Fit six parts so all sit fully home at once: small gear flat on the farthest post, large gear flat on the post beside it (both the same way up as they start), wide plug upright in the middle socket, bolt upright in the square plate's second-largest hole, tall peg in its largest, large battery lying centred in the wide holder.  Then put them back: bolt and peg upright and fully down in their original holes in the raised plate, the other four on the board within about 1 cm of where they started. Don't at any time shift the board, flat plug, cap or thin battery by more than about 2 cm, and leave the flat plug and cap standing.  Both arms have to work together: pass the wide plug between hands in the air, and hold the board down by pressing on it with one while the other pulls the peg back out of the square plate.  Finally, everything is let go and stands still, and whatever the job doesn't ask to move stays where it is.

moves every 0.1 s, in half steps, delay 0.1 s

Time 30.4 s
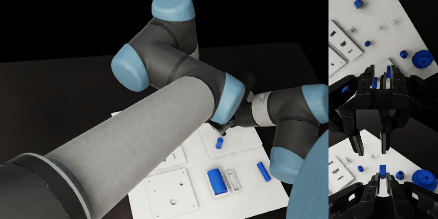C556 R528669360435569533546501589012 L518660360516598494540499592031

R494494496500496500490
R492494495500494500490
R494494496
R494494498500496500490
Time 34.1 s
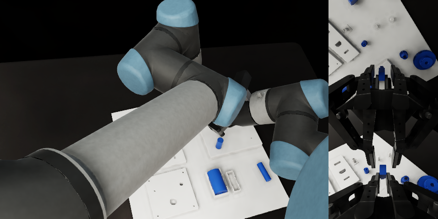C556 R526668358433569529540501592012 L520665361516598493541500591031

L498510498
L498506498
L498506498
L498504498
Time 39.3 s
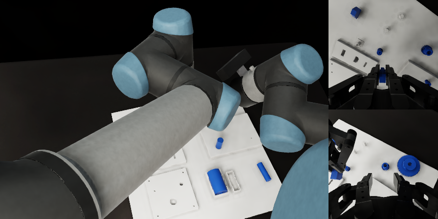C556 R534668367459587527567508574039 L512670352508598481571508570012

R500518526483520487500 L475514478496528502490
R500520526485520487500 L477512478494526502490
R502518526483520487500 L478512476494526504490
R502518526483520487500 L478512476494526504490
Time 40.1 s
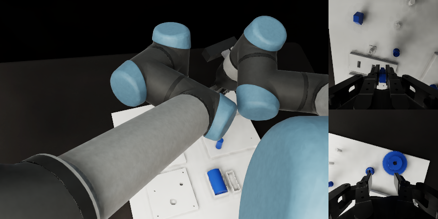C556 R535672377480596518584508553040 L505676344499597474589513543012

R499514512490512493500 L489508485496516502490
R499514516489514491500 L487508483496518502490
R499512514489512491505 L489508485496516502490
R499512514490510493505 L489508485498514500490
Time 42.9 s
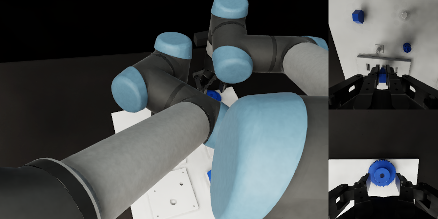C556 R537677387501600500596500527045 L501679340492595471595516526012

R496506500
R498506498
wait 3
L502502500
L502504500
L502504500
L500506500
L500508500
L500510500
L500510498
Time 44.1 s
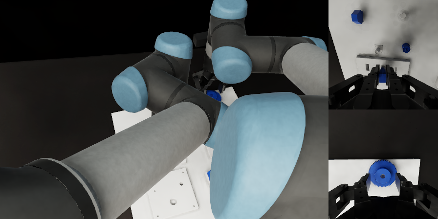C556 R536678387501600499596500527045 L501679340492596471595515526012

L500510498
L500510498
L500510500
L502510500
L502510500
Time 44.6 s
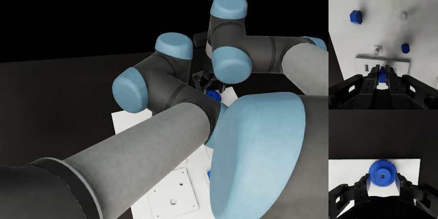C556 R536678387501600499596500527045 L501679340492596472595515526012

L500510498
L498510498
L498508498
L498508498
L498508498
L498508498
L498508498
L498508498
L498508498
L498508498
L498508498
L498508498
L498508498
L498508498
L498508498
L498504498
L498500498
L498498498
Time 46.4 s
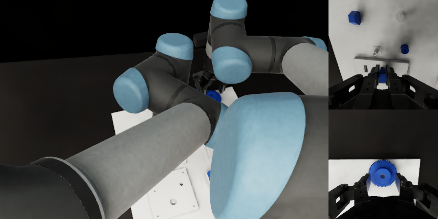C556 R536678387501600499596500527045 L502680340492596472595515526012

L498496498
L496494498
L496494498
L496496498
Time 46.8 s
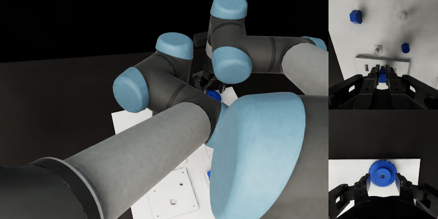C556 R536678387501600499596500527045 L501679340492595471595516526012

L496500498
L496500498
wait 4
L500502500
L500504500
hold
L500506500
L500506500502500500490
L500508500
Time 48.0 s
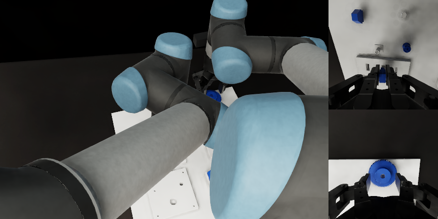C556 R536678387501600499596500527045 L501679340492596471595516526012

L500508500
L502506500
L504506500
L504508500
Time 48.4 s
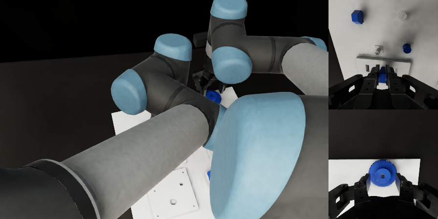C556 R536678387501600499596500527045 L501679340492596472595515526012

L504508502
L504506502
L504506500
L502506500
L502506500
L502506500
L502506500
L502506498
L500504498
hold
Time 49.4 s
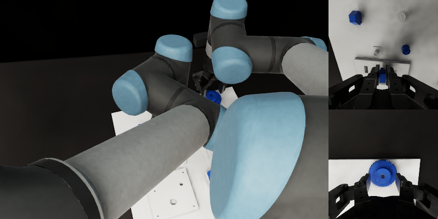C556 R536678387501600499596500527045 L501680340492596472595515526012

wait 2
L500500500502500498490
L500500500504500494490
L498500498509500491490
L498498498509500491490
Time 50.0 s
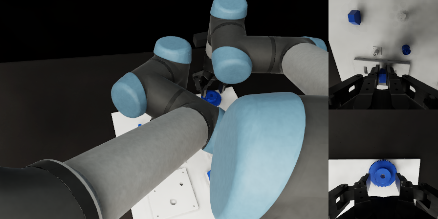C556 R536678387501600499596500527045 L501681340494596474596513526012

L498496498509500491490
L500496500509500491490
L498494500509500489490
L498494500509500489490
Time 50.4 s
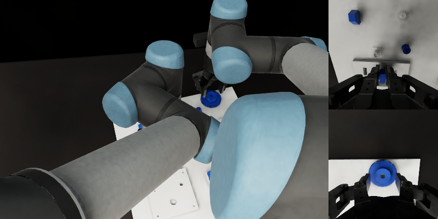C556 R536678387501600499596500527045 L501681340499598479596507527012

L498496498507500490490
L500498500507500492490
L500500500
hold
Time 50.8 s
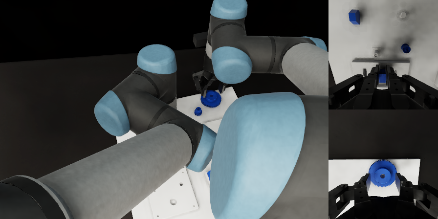C556 R536678387501600499596500527045 L501682340504598483596501527012

L500498500
hold
hold
L500498500500500498516
L500498500500500498516
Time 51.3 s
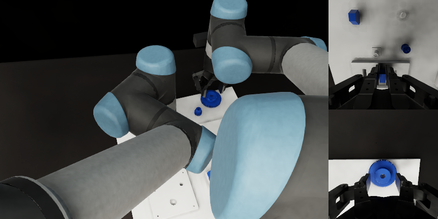C556 R536678387501600499596500527045 L501682340504599483596501527012

L500498500500500498516
L500498500500500500508
hold
hold
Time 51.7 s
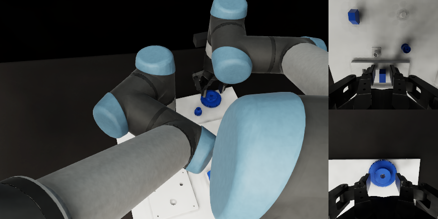C556 R536678387501600499596500527045 L501682339504598483596500527028

hold
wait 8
R500508498 L500488500
R500516498 L500476500
R500520498 L498470496498494498500
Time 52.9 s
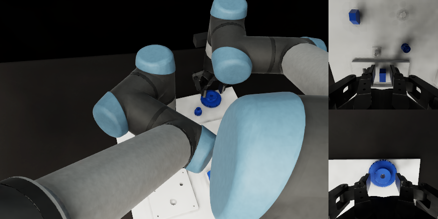C556 R536679387501600499596500527045 L501681339504598483596500527028

R500518500 L496472494498488496500
R500514500 L491484483495476492495
R500512500 L486492477493468487495
R500506498 L482500473489462485492
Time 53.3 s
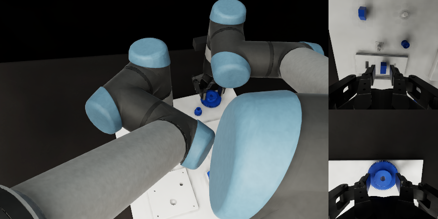C556 R536682387501600500596500527045 L500676338509598482594498535025

R500504498 L482500473489460485500
L482502473489460485494
L482504471491460485500
L482506473491466487495
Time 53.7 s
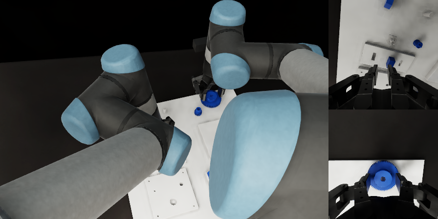C556 R536682386500600499596500527045 L497676333523595480582492557018

L482506471493470489500
L484508475493472489500
L486508475493470489500
L487508479489464487494
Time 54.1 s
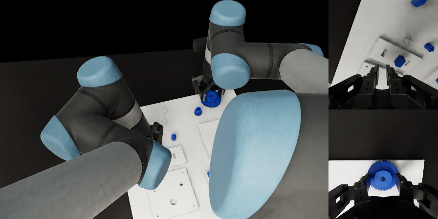C556 R536682386500600499596500527045 L494677329534592481569490572015

L486508477489460485494
L484510475489458485492
L482510473489460485500
L487506481493474491500
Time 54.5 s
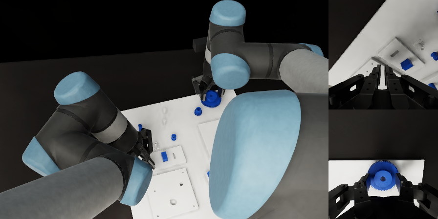C556 R536683386500600499596500527045 L492678325546588485548490587008

L489506483493474489500
L489506483493472489500
L489508483493472489500
L491508483493476491494
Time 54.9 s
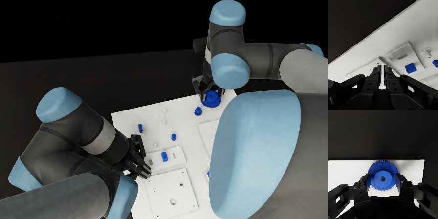C556 R536683386500600499596500527045 L490678322554584490531491594006

L491508483493476491494
L491508483493478491494
L491508485494484496500
L491510485496490498500
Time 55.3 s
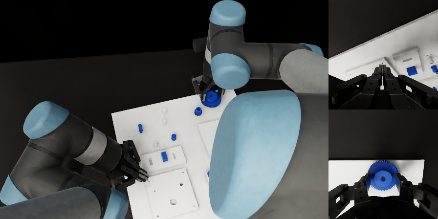C556 R536683386500600499596500527045 L489679320559581495518493598001

L489512483496492498500
L489510485498494498499
L493508489498496498499
L493508489496490498499
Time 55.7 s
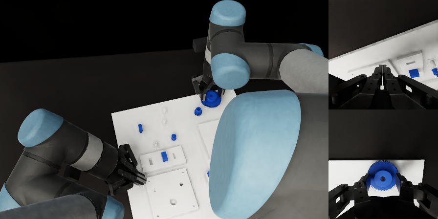C556 R536683386500600499596500527045 L488680318560580497513493599001

L493506489494488496499
L493508487494486496499
L493508489496488494499
L495508490496488496499
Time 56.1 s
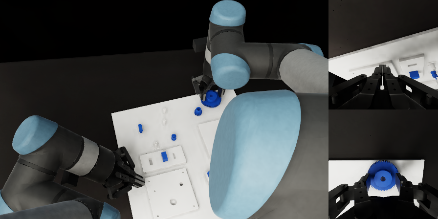C556 R536683386500600499596500527045 L487680317562578500507495600001

L495508490496488496499
L495508492494490498499
L495508492496492498499
L495508492496494498499
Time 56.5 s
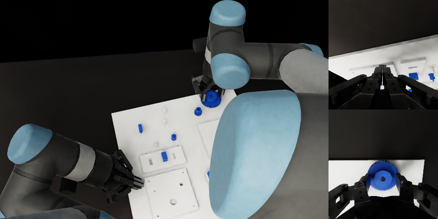C556 R536683386500600499596500527045 L486680316564577503500496600001

L497508492498494498499
L497508492496494498499
L497508492496494498499
L495508492496494498499
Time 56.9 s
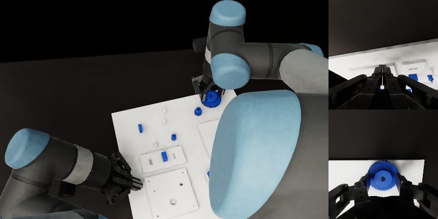C556 R536683386500600499596500527045 L486681316565576505496497600001

L495510492498494498499
L495508492498494498499
L497508492496494498499
L497508492496494498499
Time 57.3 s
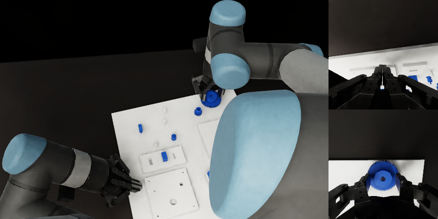C556 R536683386500600499596500527045 L485681315566575506493498600001

L496508494
L496506494
L498504496
L498504496
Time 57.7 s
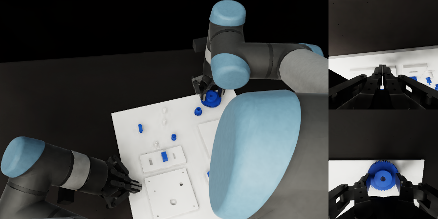C556 R536682386500600499596500527045 L485682315567574507490499600001

L498504496
L498504496
hold
hold
hold
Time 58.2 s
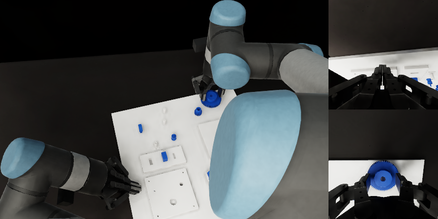C556 R536682386500600499596500527045 L485682314567574507490500600001

hold
R500500500500500500460
R500500500500500500460
R500500500500500500460
R500500500500500500469
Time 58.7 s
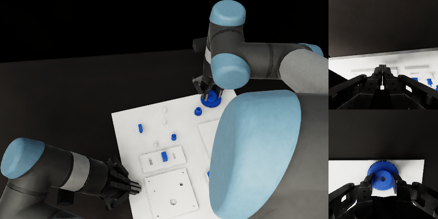C556 R536682386501600499596500527031 L485682314567574507490500600001

R500500500500500500469
R500500500500500500469
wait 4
R500488500
R500476502
R500466502
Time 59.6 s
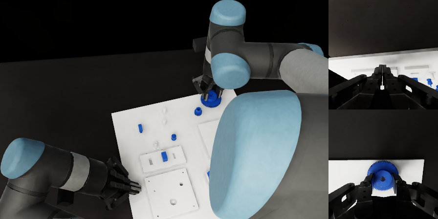C556 R536682386501600499596500527031 L485682314567574507490500600001

R500466504
R500464502
R500472502
R500484502
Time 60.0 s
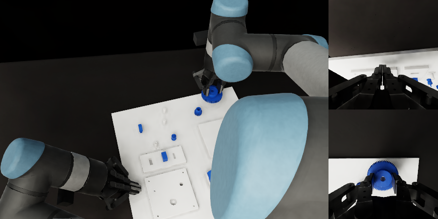C556 R536676386501600499596500527031 L485682314567574507490500600001

R500494502
R500496502
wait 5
R453502479
R353506422
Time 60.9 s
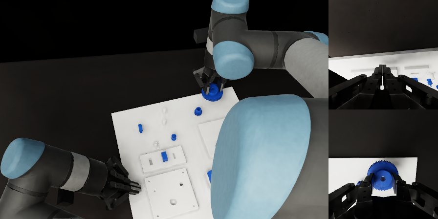C556 R536675386501600499596500527031 L485682314567574507490500600001

R269510360
R327506388
R387504416
R460502467
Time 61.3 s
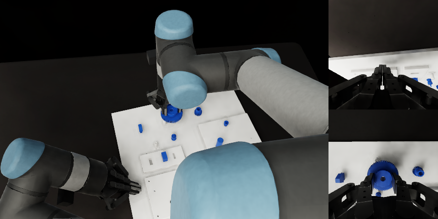C556 R506676368501600499596500527031 L485682314567574507490500600001

R468504472
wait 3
R498504498
R498506498
R498508498
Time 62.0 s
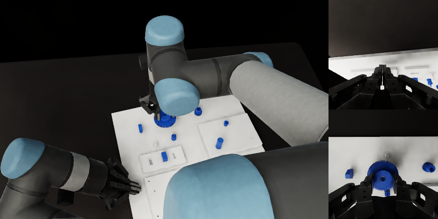C556 R502676365501600500596500527031 L485682314567574507490500600001

R498508498
R498508498
R498510498
R498512498
R498512498
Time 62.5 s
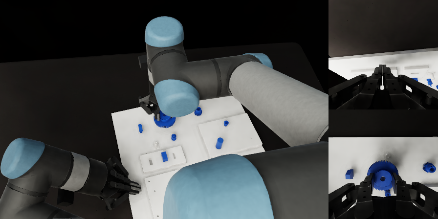C556 R502676365500600500596500527031 L485682314567574507490500600001

R498512498
R500512498
R500514498
R500514496
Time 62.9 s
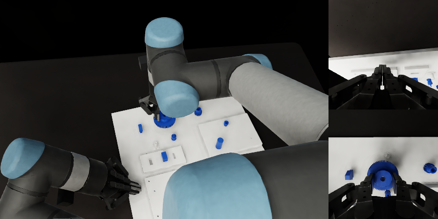C556 R502677365500600500596500527031 L485682314567574507490500600001

R498514498
R498512498
R498512498
R500510498
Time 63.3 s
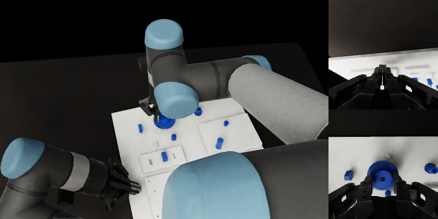C556 R501678365500600500596500527031 L485682314567574507490500600001

R500512498
R500512498
R500512498
R500510498
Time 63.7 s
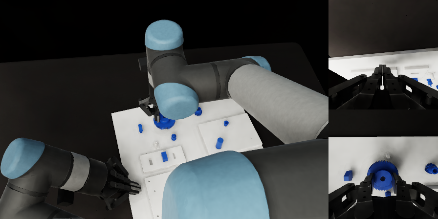C556 R501678365500600500596500527031 L485682314567574507490500600001

R500510498
R500506498
hold
hold
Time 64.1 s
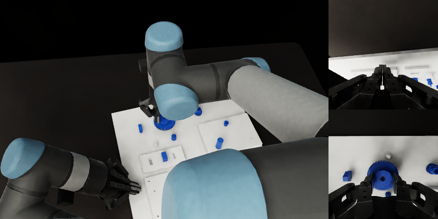C556 R502679365501600500596500527031 L485682314567574507490500600001

hold
R500506500
R500512500
R500510500
R500508500
R500508500
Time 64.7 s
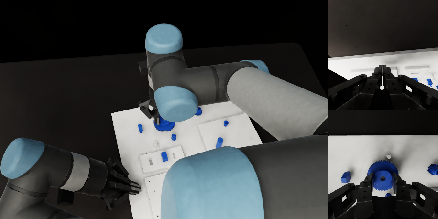C556 R502681364501600499596500527031 L485682314567574507490500600001

R500508500
R500506500
R500504500
hold
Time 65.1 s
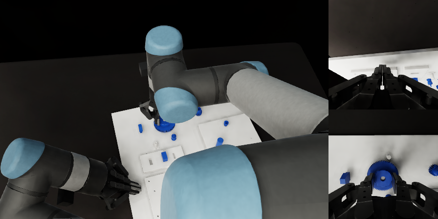C556 R502682364501600499596500527031 L485682314567574507490500600001

hold
R500500500500500500517
R500500500500500500517
R500500500500500500517
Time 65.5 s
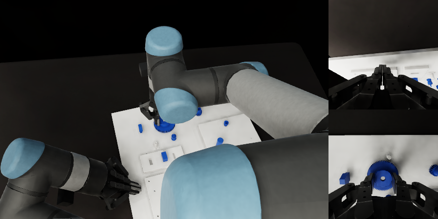C556 R502682364501600499596500527033 L485682314567574507490500600001

R500500500500500500513
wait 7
R500492500
R500484500
R500478500
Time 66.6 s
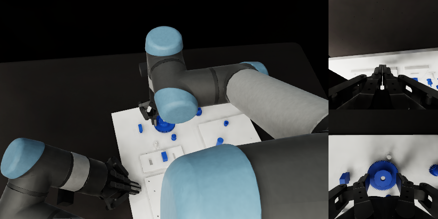C556 R502682364501600499596500527048 L485682314567574507490500600001

R498474502
R498478504
R498484504
R500490504
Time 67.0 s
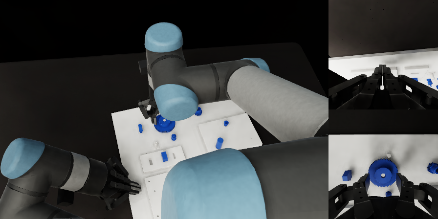C556 R501680364501600499596500527048 L485682314567574507490500600001

R500490504
R500490504
R500490504
R500492502
R500496502
